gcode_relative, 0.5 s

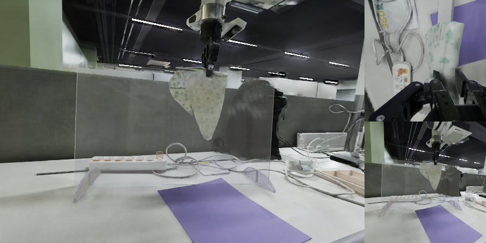R 619 -15 398, -1 0 -100, -97 24 1, 26. Camera 55 324 291, 91 -40 -10, -40 -91 6

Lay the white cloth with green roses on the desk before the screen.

G91 G1 X0.8 Y-0.2 Z0.0 A-0.1 B0.0 C0.0 S0.4
